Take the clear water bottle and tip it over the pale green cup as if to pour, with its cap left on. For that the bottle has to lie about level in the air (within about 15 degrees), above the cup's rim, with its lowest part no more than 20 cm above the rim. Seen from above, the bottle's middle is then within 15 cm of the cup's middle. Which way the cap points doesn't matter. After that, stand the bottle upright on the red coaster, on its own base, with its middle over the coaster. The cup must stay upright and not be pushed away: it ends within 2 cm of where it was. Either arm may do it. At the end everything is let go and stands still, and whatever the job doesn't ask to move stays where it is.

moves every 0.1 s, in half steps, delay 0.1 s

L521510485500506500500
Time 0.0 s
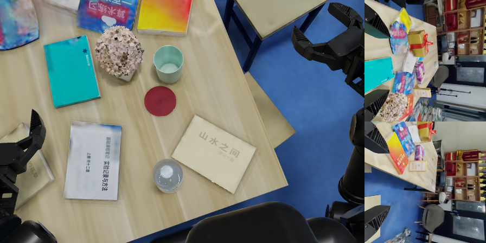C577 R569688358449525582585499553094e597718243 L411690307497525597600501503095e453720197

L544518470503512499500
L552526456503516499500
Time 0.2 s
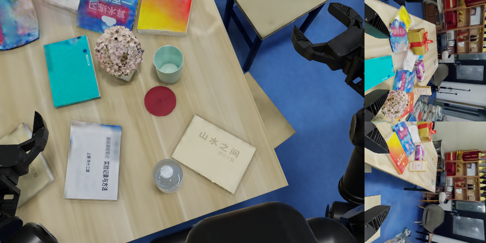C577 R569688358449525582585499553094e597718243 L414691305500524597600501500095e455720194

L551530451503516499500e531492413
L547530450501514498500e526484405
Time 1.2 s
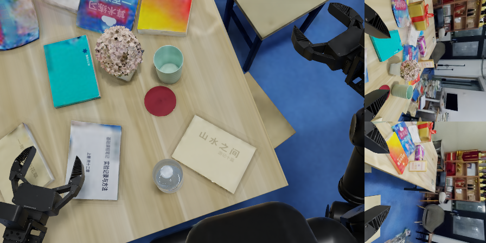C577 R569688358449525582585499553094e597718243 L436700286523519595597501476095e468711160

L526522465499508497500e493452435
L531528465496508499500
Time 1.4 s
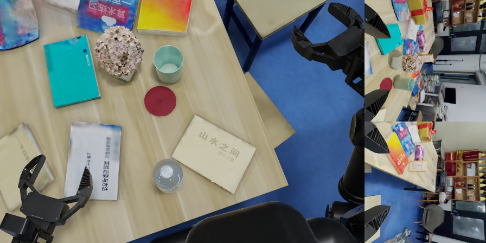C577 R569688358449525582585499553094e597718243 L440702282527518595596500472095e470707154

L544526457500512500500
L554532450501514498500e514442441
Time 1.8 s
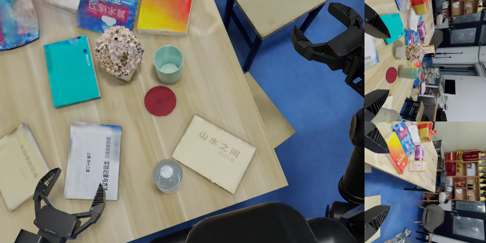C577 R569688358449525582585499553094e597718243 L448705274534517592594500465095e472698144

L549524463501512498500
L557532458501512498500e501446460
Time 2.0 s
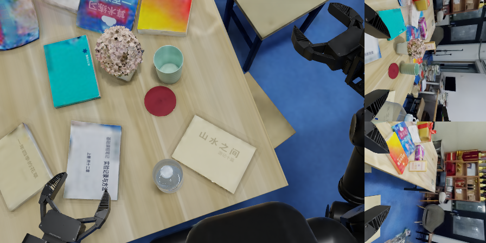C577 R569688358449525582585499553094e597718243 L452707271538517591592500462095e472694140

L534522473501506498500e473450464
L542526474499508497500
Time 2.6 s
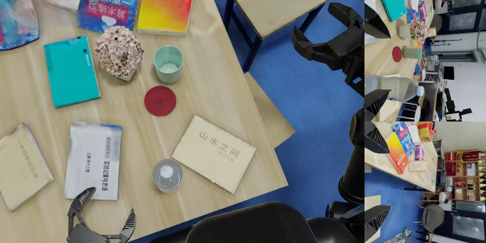C577 R569688358449525582585499553094e597718243 L466714263546514587588501453095e470683133

L553524484500508500500
L555524485501506498500e479484492
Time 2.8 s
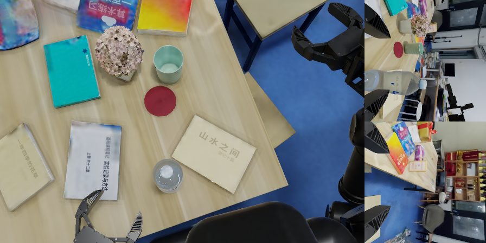C577 R569688358449525582585499553094e597718243 L471716261549515586587501450095e468681132

L545520489501504498500e468482494
L530514490
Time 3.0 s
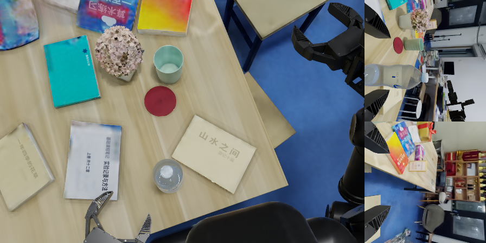C577 R569688358449525582585499553094e597718243 L476718260550514585586501449095e467680131

L522510493
L523510496498502499500
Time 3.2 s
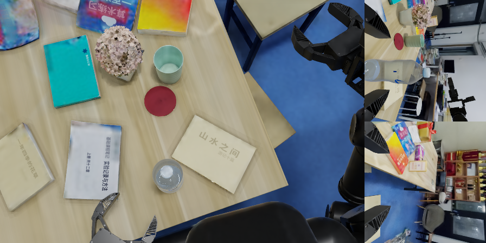C577 R569688358449525582585499553094e597718243 L479719259551514585586501448095e465679131

L524512499e480498501
L520510499501502498500e476498501
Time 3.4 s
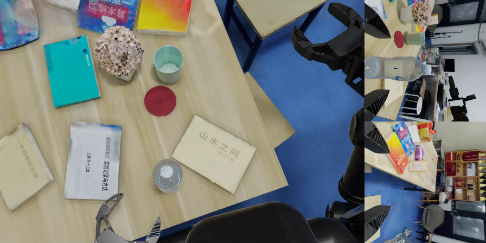C577 R569688358449525582585499553094e597718243 L481720259551514585585500448095e465679131

L519508495
L516508498
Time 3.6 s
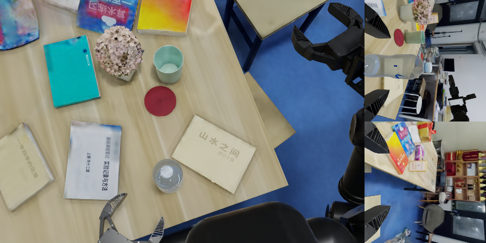C577 R569688358449525582585499553094e597718243 L483721259552513584585500447095e463678131

L515506499
L513506501500502500500
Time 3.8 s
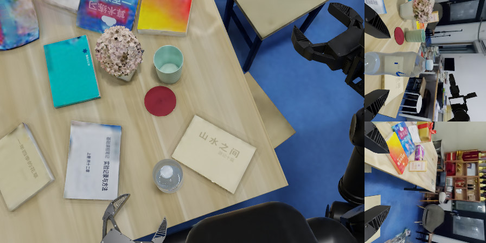C577 R569688358449525582585499553094e597718243 L484721259553513584585500447095e463679131

L511504500e487500501
L506502500e485498501
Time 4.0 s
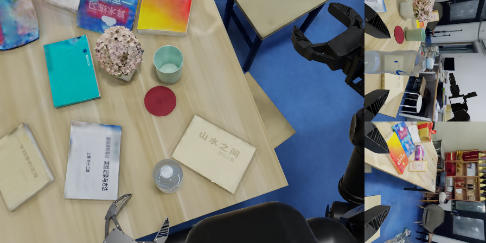C577 R569688358449525582585499553094e597718243 L485722259553513584585500447095e463679131

L503502499
hold
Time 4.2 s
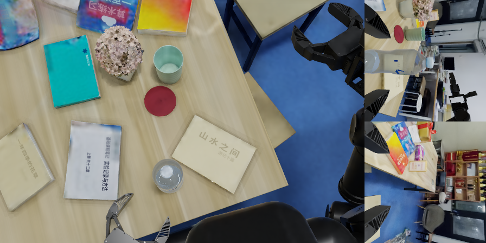C577 R569688358449525582585499553094e597718243 L486722259553513584584500446095e462679131

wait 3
L512504518
L522508537
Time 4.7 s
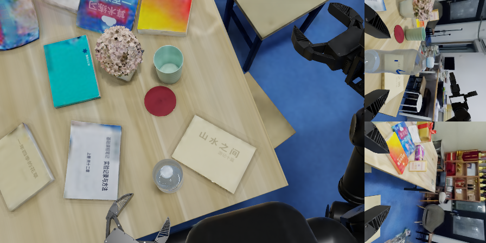C577 R569688358449525582585499553094e597718243 L486722259553514584584500446095e462680132

L533506554
L536504561
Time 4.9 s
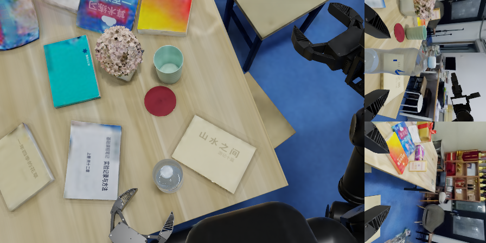C577 R569688358449525582585499553094e597718243 L489724263553515583584499446095e462683133

L530500550
L527498547
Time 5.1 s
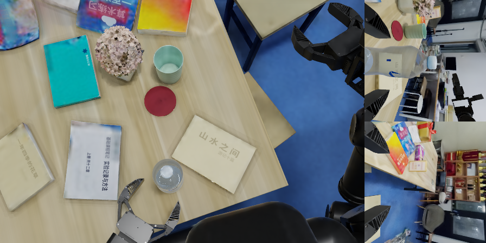C577 R569688358449525582585499553094e597718243 L492725269553514583584500446095e462688137

L529502548
L525500542e491534529
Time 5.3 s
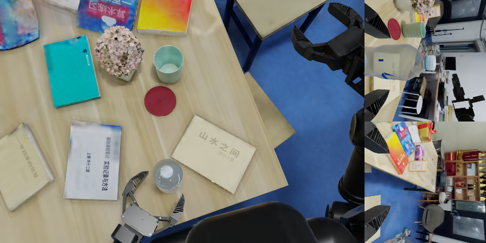C577 R569688358449525582585499553094e597718243 L495725273553514583584500446095e462692139

L516500530e487524523
L509502514500500500460
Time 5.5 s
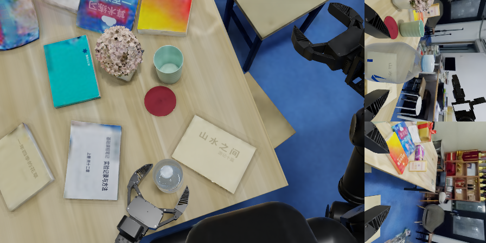C577 R569688358449525582585499553094e597718243 L497725277553514584584500446095e462695142

L504500506500500500460
L499500502500500500460
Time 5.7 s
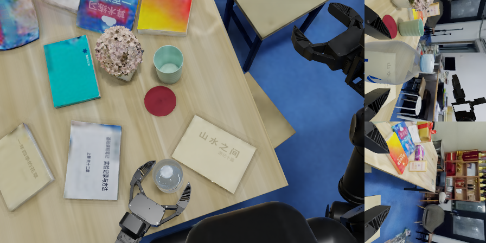C577 R569688358449525582585499553094e597718243 L498725278553514584584500446085e461696143

L499500502500500500462
L499500502500500500477
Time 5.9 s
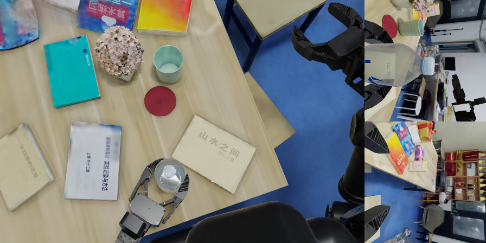C577 R569688358449525582585499553094e597718243 L498725278553513584584500446063e461697143

L499500502500500500477
L500500500500500500477
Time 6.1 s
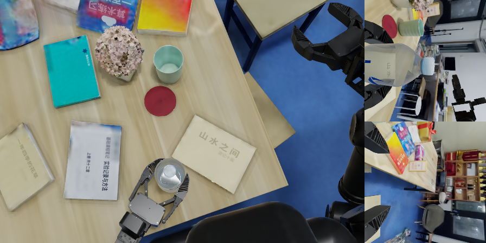C577 R569688358449525582585499553094e597718243 L498725278553514584584500446063e461697143

L500486500
L500472500
L500450500
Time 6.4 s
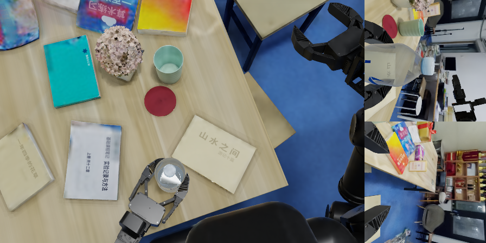C577 R569688358449525582585499553094e597718243 L498724278553514584584499446063e461696143

L498440499
L498442499
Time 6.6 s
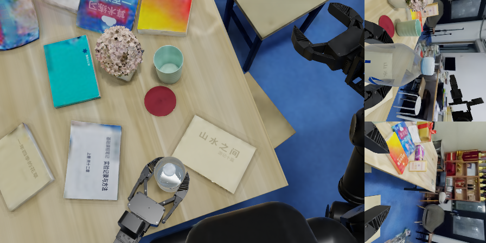C577 R569688358449525582585499553094e597718243 L498720278553514584584499446063e461695142

L501450498
L501470498
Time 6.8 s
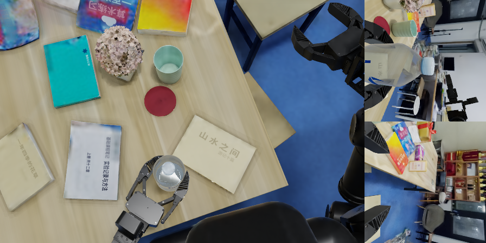C577 R569688358449525582585499553094e597718243 L498714278553514584584499446063e461694141

L501486498
hold
